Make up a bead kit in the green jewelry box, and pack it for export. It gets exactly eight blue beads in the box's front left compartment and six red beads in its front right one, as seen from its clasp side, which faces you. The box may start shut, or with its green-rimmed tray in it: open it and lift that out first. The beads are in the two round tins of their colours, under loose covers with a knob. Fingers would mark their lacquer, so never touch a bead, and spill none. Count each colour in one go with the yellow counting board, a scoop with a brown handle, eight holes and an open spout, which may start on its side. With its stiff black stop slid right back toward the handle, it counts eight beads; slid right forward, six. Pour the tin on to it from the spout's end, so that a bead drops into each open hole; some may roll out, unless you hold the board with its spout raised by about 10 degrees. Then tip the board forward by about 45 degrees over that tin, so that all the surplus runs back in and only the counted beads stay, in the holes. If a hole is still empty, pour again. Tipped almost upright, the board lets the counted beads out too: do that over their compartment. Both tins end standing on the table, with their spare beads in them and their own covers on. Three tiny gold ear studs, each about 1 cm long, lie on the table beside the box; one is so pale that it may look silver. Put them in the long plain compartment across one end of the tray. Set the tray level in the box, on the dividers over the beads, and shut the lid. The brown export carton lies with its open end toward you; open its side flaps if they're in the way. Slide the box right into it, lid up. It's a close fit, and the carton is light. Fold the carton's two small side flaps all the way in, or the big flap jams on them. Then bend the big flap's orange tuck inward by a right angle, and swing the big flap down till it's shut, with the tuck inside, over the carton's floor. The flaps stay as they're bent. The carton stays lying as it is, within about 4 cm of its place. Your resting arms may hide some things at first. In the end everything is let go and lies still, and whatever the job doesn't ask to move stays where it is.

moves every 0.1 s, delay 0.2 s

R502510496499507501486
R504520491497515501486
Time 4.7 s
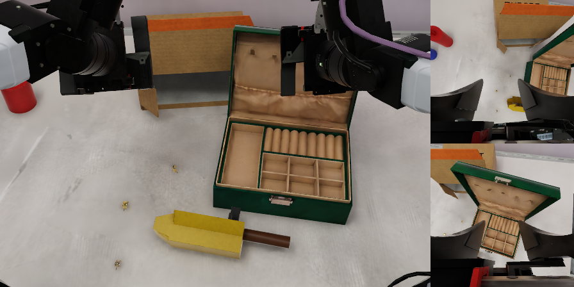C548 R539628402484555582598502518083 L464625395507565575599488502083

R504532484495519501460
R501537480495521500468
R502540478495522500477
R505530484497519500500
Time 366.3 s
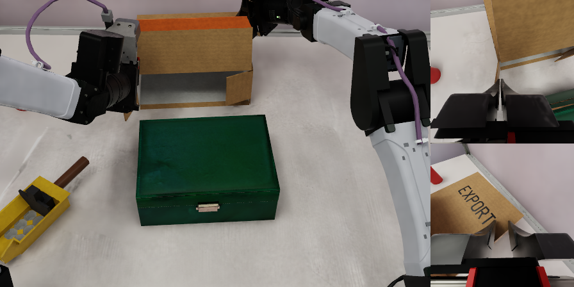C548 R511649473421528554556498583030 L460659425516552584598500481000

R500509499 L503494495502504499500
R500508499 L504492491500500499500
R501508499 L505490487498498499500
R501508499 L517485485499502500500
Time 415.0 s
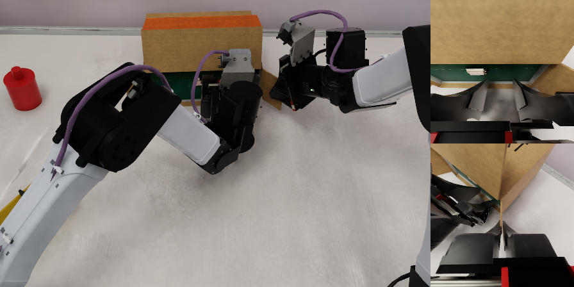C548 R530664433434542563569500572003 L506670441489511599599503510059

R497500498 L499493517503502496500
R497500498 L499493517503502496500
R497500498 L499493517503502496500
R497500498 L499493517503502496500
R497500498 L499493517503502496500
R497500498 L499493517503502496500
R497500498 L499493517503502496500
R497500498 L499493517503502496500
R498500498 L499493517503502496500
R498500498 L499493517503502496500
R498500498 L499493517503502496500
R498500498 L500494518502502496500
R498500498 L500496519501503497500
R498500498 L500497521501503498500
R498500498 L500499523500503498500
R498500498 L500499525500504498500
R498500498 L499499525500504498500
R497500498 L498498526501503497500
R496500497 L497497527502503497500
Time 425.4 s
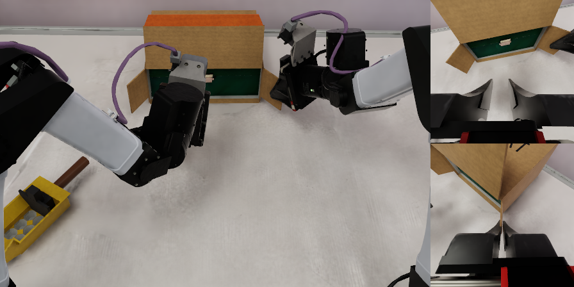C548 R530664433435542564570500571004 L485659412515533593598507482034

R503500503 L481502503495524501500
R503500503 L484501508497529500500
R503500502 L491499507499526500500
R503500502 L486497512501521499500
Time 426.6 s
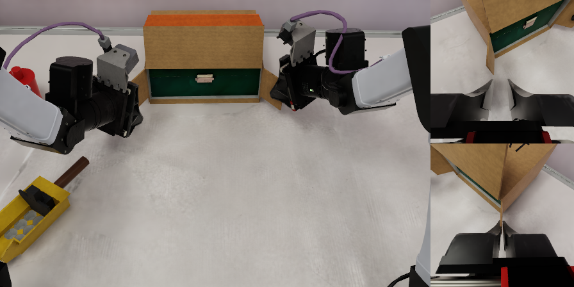C548 R530664434436542564571500571004 L462666420544544578587500451031

R502500502 L497492512503500500500
R502500501 L498493511
R502500501 L498493511502500500500
R502500501 L498494511502500500500
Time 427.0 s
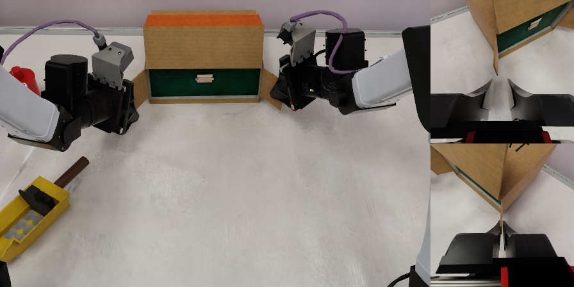C548 R530664434436542564571500571004 L459666422543544579588499452031

R502500501 L500493510
R502500501 L502493509
L504492507503501499500
L505492507503501499500
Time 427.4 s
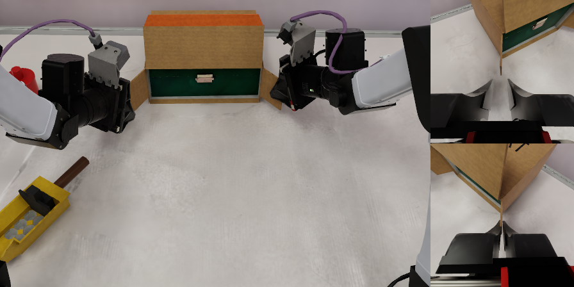C548 R530664434436542564571500571004 L457667423542544579589499454031

L505491507503502499500
L505491507503502499500
L505492507503501499500
L504494505
L503497502
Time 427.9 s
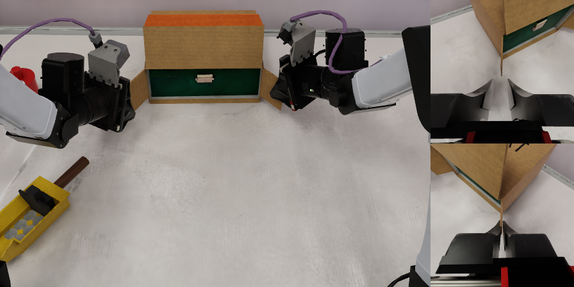C548 R530664434436542564571500570004 L458666424542543580588499453031

L502498501
L502497501
L502497501
L502498501
L501498501
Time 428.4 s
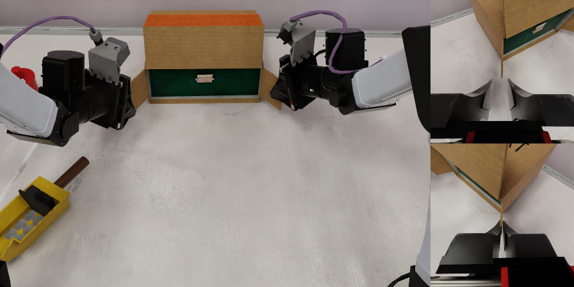C548 R530664434436542564571500570004 L458666424542543580588499453031

hold
hold
hold
hold
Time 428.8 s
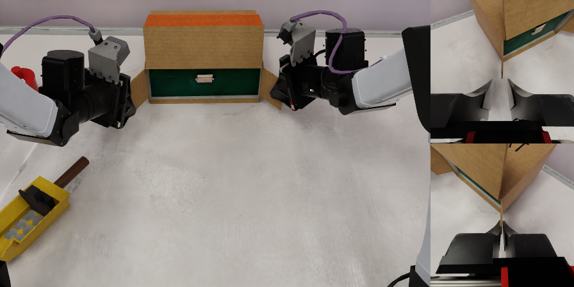C548 R530664434436542564571500570004 L458665425543542580588499453031

L504503499497502501500
L507506497495505502500
L510504502495505502491
L512505503495505503491
L510505507497502502494
L508505508499501502500
L503505508500499501500
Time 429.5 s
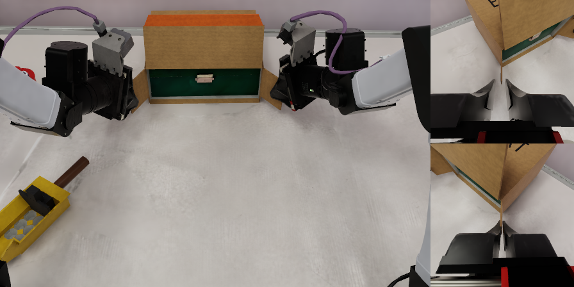C548 R530664434436542565571500570004 L461662429545542579587499451022

L501504508500498501500
L500501508502497501500
L500498508502497500500
L501501506
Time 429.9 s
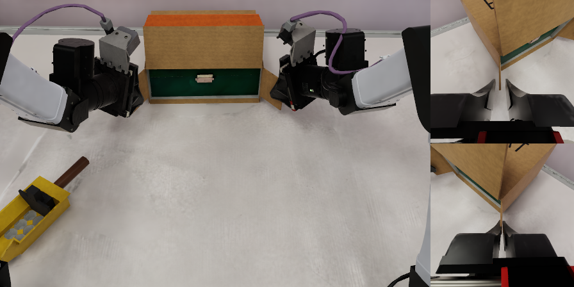C548 R530664434436542565571500570004 L462664431545542579587499450022

L501505505499499501500
L501505503
L500505500
L499504495498500501500
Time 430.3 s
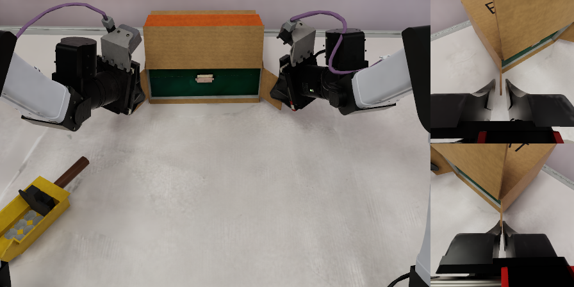C548 R530664434436542565571500570003 L463664433545540580587500451022

L499506494
L499505494
L499505494
L499506494
L499505494
L499506494
L499505494497500501478
L499505495497500501478
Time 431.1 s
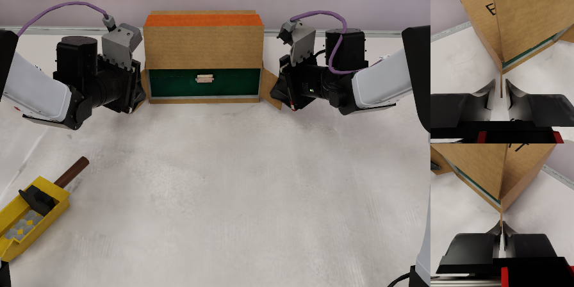C548 R530664434436542565571500570003 L463663433545540580587500451022

L499505495497500501486
L498505496
L498505496
L498504496
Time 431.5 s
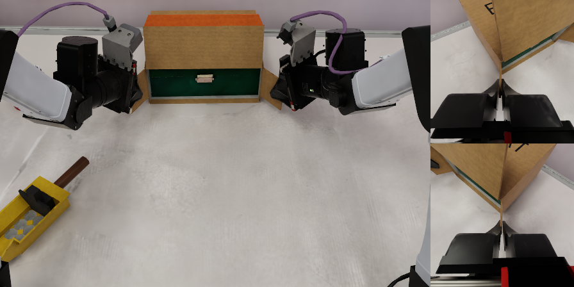C548 R530664434436542565571499570003 L463664433546541579587500450003

L498504496
L498504496
L498504496
L498504497
L499504497
L499504497
L499504498
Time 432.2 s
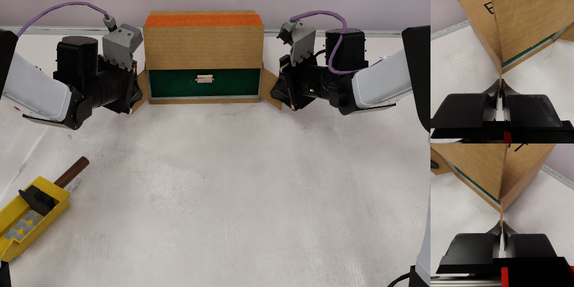C548 R530664434436542565571499570003 L463664433546541579587500450003

L499504498
L499504499
L499504499
L499504499
L499504499
L499504499
L499503499
L500504499
L500503498
L500503498
R498500499500499500497 L498501499501498500497
R496500497500497500497 L496498500502496500497
R495501495500496500497 L494497498502495499497
R494501494500495500497 L493496498502494499497
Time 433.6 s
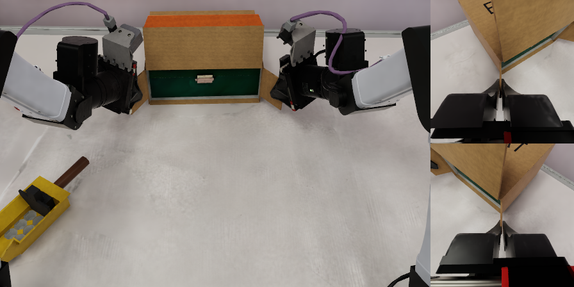C548 R530664434436542565571499570003 L463664432545541579587500450003

R492501493500495500497 L492496497502494499497
R492501492500494500498 L493496496502495499497
R491501492500494500498 L493496496502495499497
R490501491499494500498 L492496496502495499497
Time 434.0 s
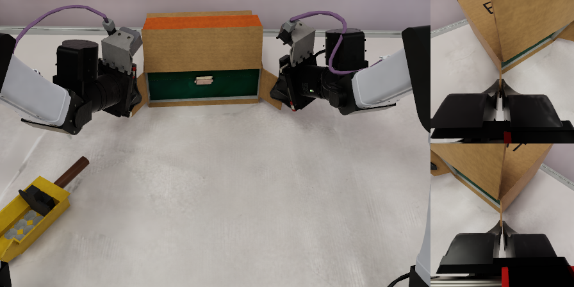C548 R530664433436542564570499571003 L463664430544541580588500452003

R490501491499494500498 L492496496502494499497
R490501491499494500498 L491496496502494499497
R490501491499495500498 L491497496502494499497
R490501491499496500498 L491498497502495500497
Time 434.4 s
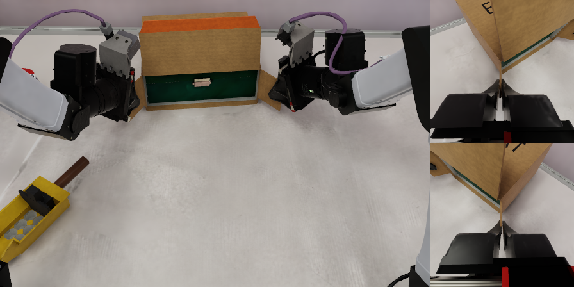C548 R529664433434542562568499573003 L462664427543541580588500453003

R492501493 L493500498501496500497
R494500495500499500498 L495503498500498500497
R495500496 L496503499499499500497
R495500496 L496503499
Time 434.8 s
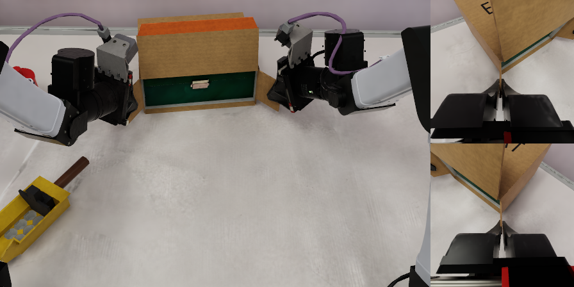C548 R529664432433542561567499574003 L462664425542541581589500454003

R495500496 L496503500
R495500496 L496503500
R495500496 L496503500
R495500496 L496503499
R495500496 L496503500
R496500496 L496503500
R496500497 L497503500
R496501497 L497503500
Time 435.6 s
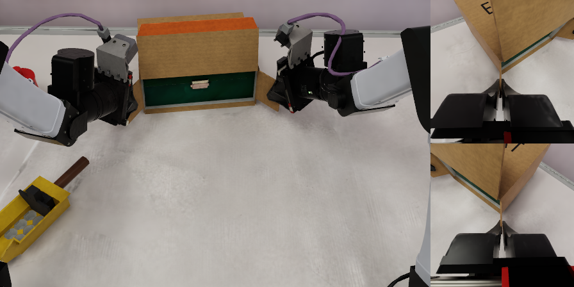C548 R529664432433541562568499573003 L462664425542541581589500454003

R496500497 L497503500
R496500497 L497503500
R497500497 L497503499
R497501498 L498503500
R497500498 L498503500
R498500498 L499503500
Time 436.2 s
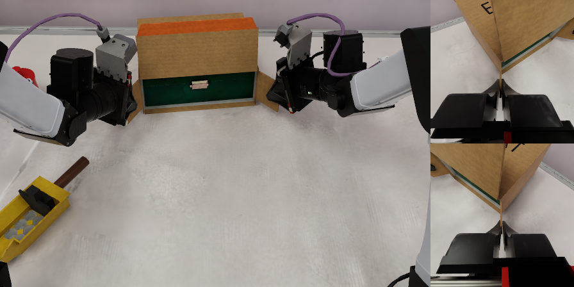C548 R528664432433541562568499574003 L461664425542541581589500454003

R498500498 L499503500
R498500498 L499503500
R498500498 L499503500
R498500498 L499502500
R498500499 L499502500
R498500499 L499502500
R498500499 L499502500
L499502500
L499502500
R499500499499499500522 L500502500
R499500499499499500522 L500502500
R500500500499500500519 L500502500
R507493509502504502500 L500502500
R512490515504506503500 L500502500
R511489515504506503500
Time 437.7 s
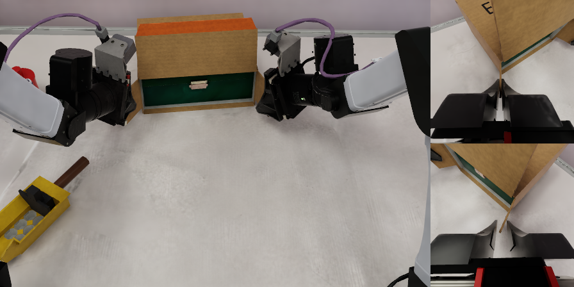C548 R524666427431546556563500578024 L461664425542541581589500454003

R509489514504505503500
R508490513504505502500
R505491511504504502500
R504490505506500501500
